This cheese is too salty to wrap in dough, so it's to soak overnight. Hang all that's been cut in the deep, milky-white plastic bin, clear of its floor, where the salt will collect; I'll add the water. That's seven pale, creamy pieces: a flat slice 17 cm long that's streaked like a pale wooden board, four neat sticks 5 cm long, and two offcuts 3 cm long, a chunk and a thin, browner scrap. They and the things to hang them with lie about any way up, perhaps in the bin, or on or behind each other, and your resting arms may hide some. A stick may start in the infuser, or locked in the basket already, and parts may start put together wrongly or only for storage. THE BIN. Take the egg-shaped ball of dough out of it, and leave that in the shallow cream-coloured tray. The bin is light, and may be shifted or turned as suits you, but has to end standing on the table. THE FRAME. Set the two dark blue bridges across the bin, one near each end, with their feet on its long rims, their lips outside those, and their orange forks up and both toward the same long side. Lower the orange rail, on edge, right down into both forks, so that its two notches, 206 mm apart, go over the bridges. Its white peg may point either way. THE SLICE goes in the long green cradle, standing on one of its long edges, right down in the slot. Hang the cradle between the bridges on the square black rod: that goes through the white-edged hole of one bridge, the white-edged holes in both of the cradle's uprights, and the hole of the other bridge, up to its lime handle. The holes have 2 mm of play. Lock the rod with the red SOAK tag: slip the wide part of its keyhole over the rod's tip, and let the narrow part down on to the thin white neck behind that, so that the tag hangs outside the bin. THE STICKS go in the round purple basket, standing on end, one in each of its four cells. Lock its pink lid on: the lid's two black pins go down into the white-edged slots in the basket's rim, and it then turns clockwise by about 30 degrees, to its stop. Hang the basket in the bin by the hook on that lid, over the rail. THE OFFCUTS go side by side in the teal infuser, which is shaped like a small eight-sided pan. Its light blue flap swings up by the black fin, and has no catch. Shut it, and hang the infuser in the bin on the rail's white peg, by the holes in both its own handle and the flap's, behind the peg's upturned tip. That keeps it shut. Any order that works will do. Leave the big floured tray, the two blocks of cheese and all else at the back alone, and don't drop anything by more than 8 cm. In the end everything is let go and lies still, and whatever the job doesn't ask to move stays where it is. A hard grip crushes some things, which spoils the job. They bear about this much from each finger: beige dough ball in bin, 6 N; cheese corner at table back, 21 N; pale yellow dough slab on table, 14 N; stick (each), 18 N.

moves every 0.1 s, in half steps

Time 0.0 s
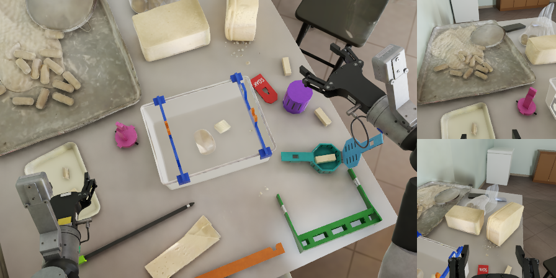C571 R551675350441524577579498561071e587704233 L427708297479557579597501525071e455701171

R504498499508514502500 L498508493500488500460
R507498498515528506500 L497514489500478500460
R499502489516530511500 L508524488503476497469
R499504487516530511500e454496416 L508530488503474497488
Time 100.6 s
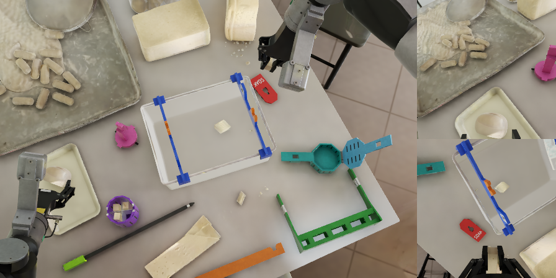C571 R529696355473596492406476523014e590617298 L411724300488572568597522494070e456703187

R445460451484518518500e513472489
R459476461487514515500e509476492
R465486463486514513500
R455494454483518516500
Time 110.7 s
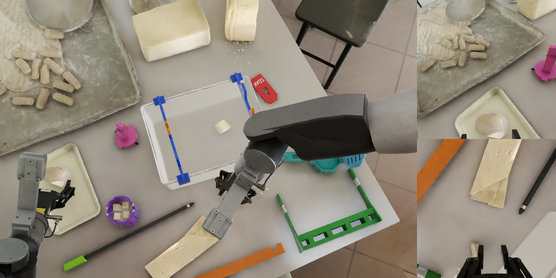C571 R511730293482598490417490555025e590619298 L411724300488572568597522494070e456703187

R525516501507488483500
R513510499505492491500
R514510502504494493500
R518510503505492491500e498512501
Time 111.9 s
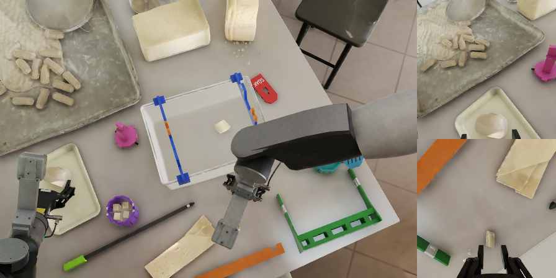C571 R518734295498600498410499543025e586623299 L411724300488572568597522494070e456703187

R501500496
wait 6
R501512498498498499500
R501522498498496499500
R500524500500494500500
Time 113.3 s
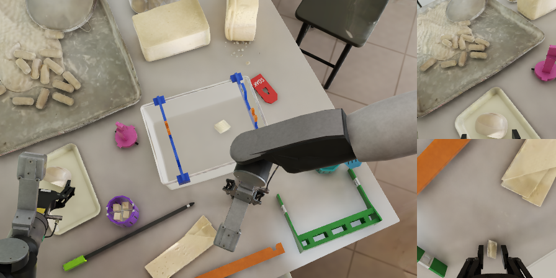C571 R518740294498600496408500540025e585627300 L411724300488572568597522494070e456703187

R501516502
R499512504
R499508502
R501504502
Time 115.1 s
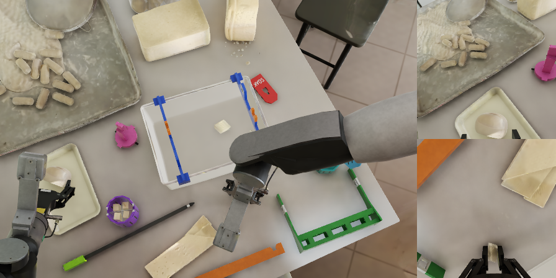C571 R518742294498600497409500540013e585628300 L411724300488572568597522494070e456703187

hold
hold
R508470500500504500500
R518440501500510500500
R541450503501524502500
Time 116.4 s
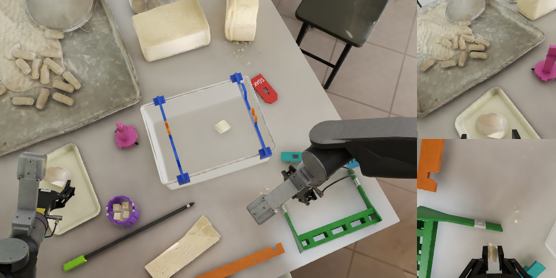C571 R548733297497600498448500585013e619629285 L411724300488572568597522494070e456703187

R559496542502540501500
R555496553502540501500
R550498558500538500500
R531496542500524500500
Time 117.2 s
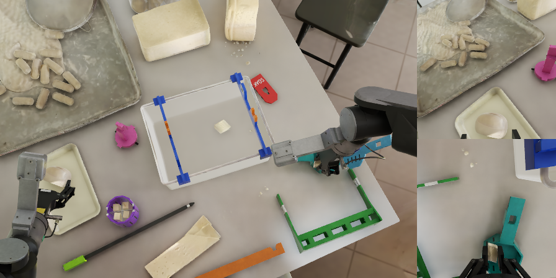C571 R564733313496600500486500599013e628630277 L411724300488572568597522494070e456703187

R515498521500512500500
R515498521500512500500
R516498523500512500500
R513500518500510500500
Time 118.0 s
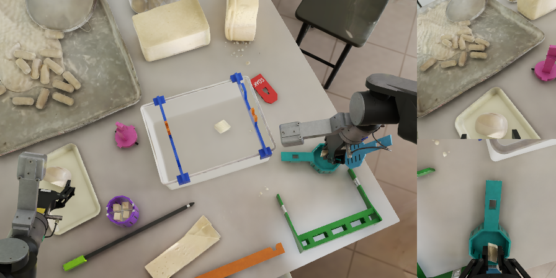C571 R568732320496600500499500600013e628630276 L411724300488572568597522494070e456703187

R509498513502508501500
R504500507
R501500504
hold
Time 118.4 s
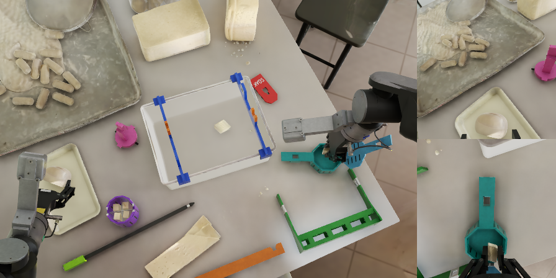C571 R569732321496600500502500600013e629631276 L411724300488572568597522494070e456703187

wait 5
R501512498500500506500
R499522498503500511500
R503518497502502507500
R503516497
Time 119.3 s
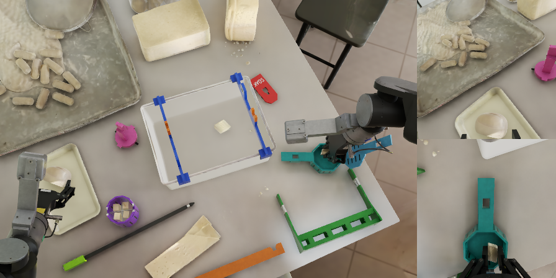C571 R569735321491600502502498600013e630632275 L411724300488572568597522494070e456703187

R501516498
R501518498
R501512498
R501510498
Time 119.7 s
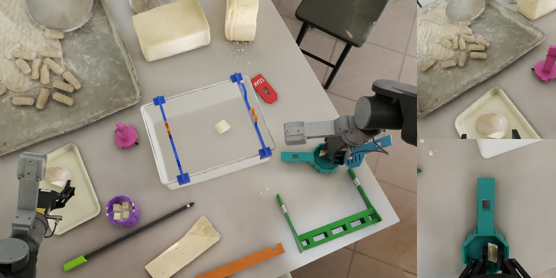C571 R569738321491600502502498600013e629632275 L411724300488572568597522494070e456703187

R501514498
R501516498
R501516496
R501510498
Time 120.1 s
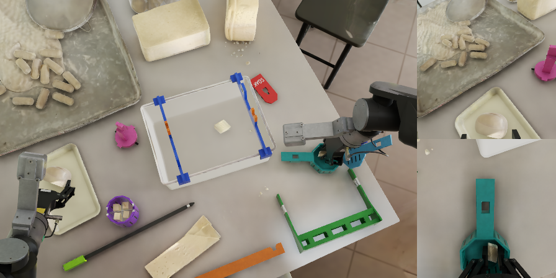C571 R569740321491600502502498600013e628632276 L411724300488572568597522494070e456703187

R503506497
R502502499
hold
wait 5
R500500500500500500514
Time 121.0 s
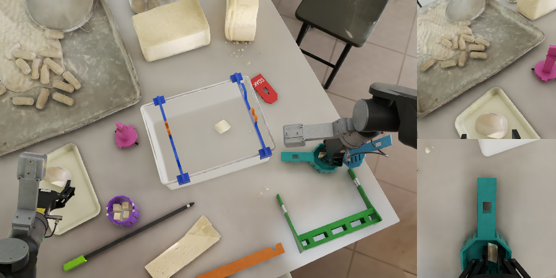C571 R569741321491600502502498600014e628633276 L411724300488572568597522494070e456703187

R500500500500500500507
hold
hold
hold
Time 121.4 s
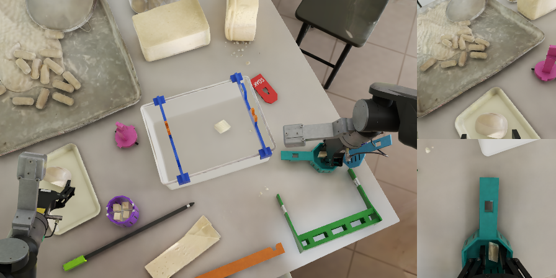C571 R569741321491600502502498600020e629632276 L411724300488572568597522494070e456703187

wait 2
R498468499
R498436499
R481430509500488515500
R466438515499478527500
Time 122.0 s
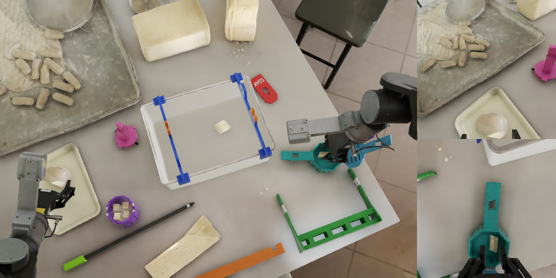C571 R567731320485599499495501600020e631631273 L411724300488572568597522494070e456703187

R468448516496478528500
R468454516497478526500
R459454513497474526500
R451450511497472526500
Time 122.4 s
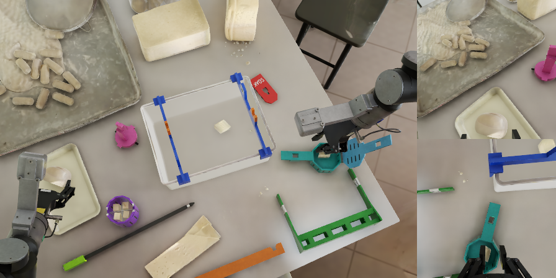C571 R559721321467594490477502597020e631630272 L411724300488572568597522494070e456703187

R441454510500478515500
R436460506503484503500
R429462500504484501500
R452474499501488502500
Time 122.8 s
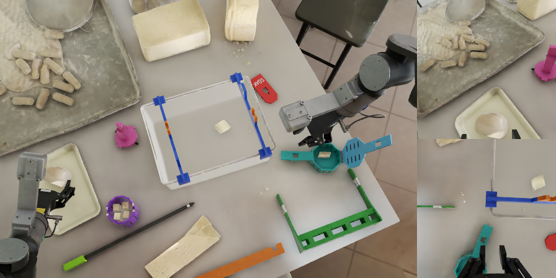C571 R548714322464593487466500594020e626628278 L411724300488572568597522494070e456703187

R453478497504492495500
R441478495505494489500
R421470494507488490500
R447480495506492493500
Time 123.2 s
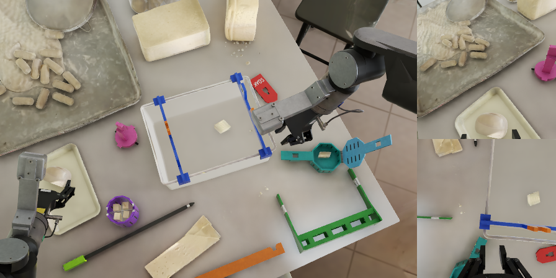C571 R537710322471595489461499592020e619625285 L411724300488572568597522494070e456703187

R448482493507494492500
R438480492508496486500
R422474490509492484500
R446482493505494491500
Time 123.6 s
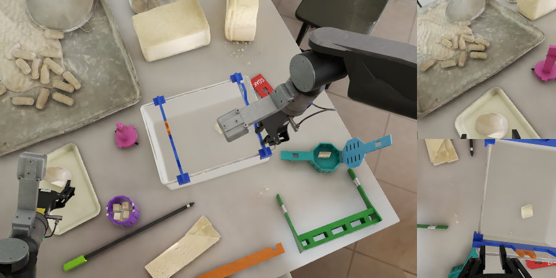C571 R526707320480598492459499591020e608620291 L411724300488572568597522494070e456703187

R447488497507494490500e438470526
R437492501509496484500e414466529
R423488499510492480500
R451494498506494487500
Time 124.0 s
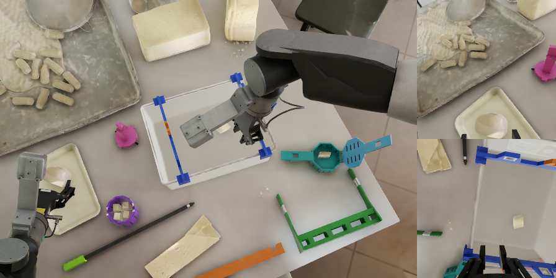C571 R515705320491600497456499590020e592616296 L411724300488572568597522494070e456703187

R459516511505494491500
R459536528506494487500
R452548528507490483500
R471556529503492488500
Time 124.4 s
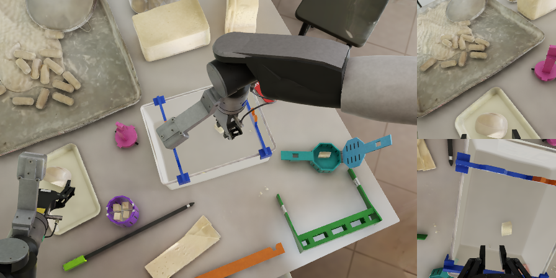C571 R507711326499600501451498587020e578617299 L411724300488572568597522494070e456703187

R492562533502494494500
R505564535502496494500e465524505
R503546520e472514502
R501538517499496498500
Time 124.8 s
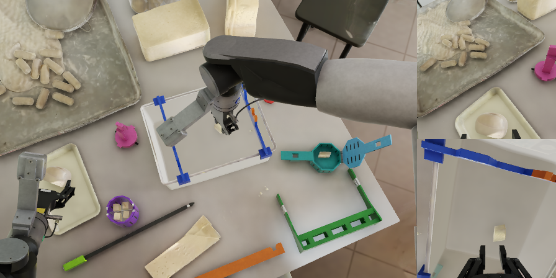C571 R507720332502600503449499586020e572620300 L411724300488572568597522494070e456703187

R501534517
R504534516501498498500
R503528511
R502524509501498498500
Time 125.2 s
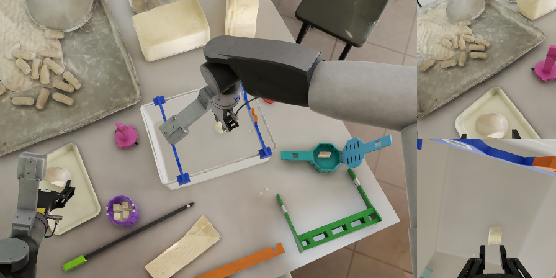C571 R507726335502600503447499585020e570624301 L411724300488572568597522494070e456703187

R500520506
R499516504
R499516504498498499500
R500516506
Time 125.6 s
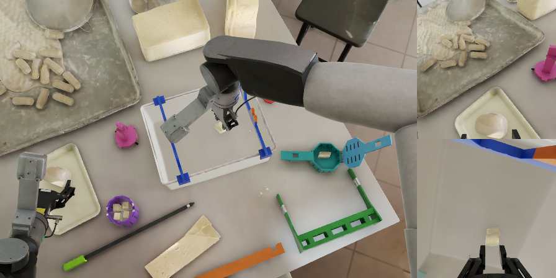C571 R507729337503600503446499584020e568626301 L411724300488572568597522494070e456703187

R501516504
R501512502501498498500
R500508500
R499504498
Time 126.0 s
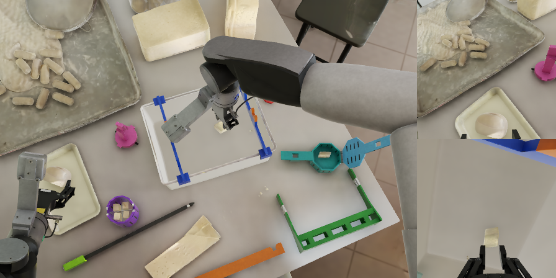C571 R508731338504600503446499584020e567627301 L411724300488572568597522494070e456703187

R499502498
R499502498
R499502498
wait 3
R500508500500504500517
R500514500500506500516
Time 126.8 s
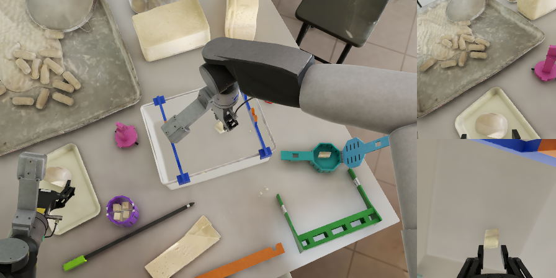C571 R508732338504600503446500584030e567628301 L411724300488572568597522494070e456703187

R501520498500506500511
R498520499
R499516498500504500500
R498514499
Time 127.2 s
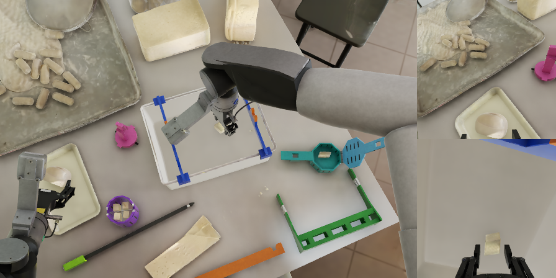C571 R508736338504600503449499586036e566630301 L411724300488572568597522494070e456703187

R498512499
R498512499
R498514499
R498512499
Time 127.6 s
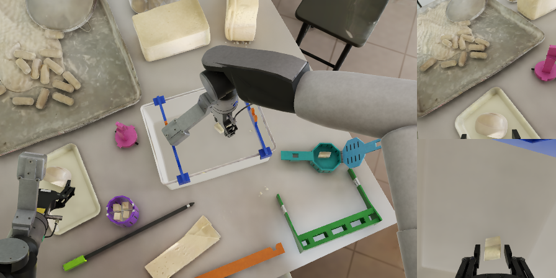C571 R508738338504600503449499586036e565632301 L411724300488572568597522494070e456703187

R498506499
hold
hold
hold
R500498500500500500495
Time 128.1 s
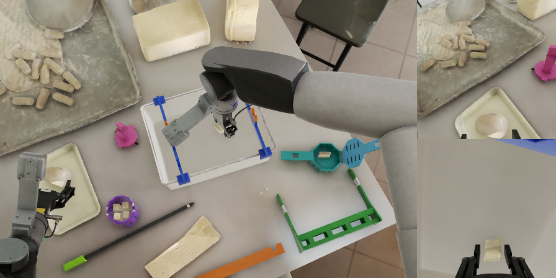C571 R508739338504600503449499586035e565632301 L411724300488572568597522494070e456703187

R500498500500500500495
R500498500500500500492
R500498500500500500492
R500498500500500500492
